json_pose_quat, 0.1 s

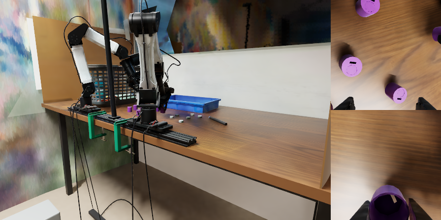R 242 -107 46, 42 15 -90, 15 -98 -9, 27. L 244 74 137, 13 -51 -85, -30 -84 46, 44. Camera -519 -792 242, 74 64 -20, 66 -75 0
{"right": {"position": [0.242, -0.107, 0.046], "rotation": [0.062, -0.972, -0.061, -0.219], "gripper": 0.027}, "left": {"position": [0.244, 0.074, 0.137], "rotation": [0.254, 0.952, -0.131, 0.106], "gripper": 0.044}}

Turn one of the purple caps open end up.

{"right": {"position": [0.247, -0.111, 0.038], "rotation": [0.009, -0.976, -0.050, -0.210], "gripper": 0.021}, "left": {"position": [0.239, 0.081, 0.129], "rotation": [0.157, 0.955, -0.192, 0.160]}}
